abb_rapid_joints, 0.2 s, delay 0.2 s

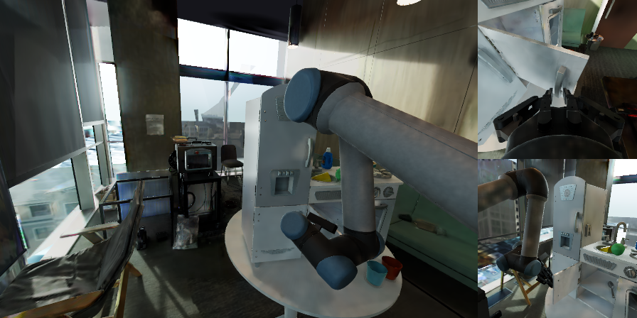R joints -180 -25 128 -205 -137 74, 428 -48 274, 13 -73 -67, -98 -18 1, 24. Camera 49 492 754, 88 -41 -23, -41 -91 3
MoveAbsJ [-180.2,-24.6,127.8,-204.6,-137.1,74.0], vmax, fine, tool0;
g_MoveTo 24.4;

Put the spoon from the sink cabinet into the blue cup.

MoveAbsJ [-180.0,-37.9,140.5,-216.8,-132.7,55.8], vmax, fine, tool0;
